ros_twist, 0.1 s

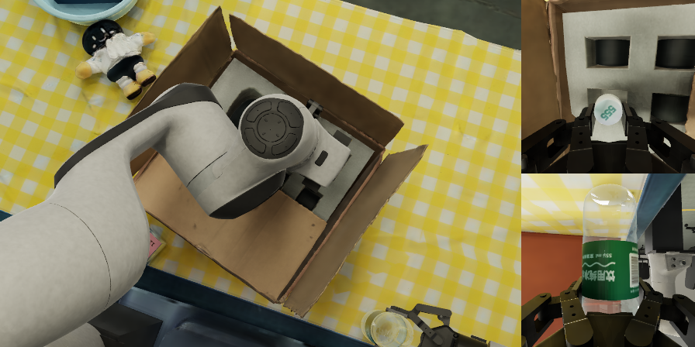R 257 -274 109, 1 95 -31, -100 1 0, 56. L 498 -16 197, 26 -7 -96, -93 24 -27, 30. Camera 248 -42 1102, 19 7 -98, 35 -94 0

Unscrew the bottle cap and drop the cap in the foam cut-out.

right_twist: {linear: {x: 0.000, y: 0.000, z: 0.000}, angular: {x: 0.00, y: 0.00, z: 0.00}}
right_gripper: {position: 0.085}
left_twist: {linear: {x: -0.001, y: 0.004, z: 0.003}, angular: {x: -0.04, y: 0.00, z: 0.00}}
left_gripper: {position: 0.044}
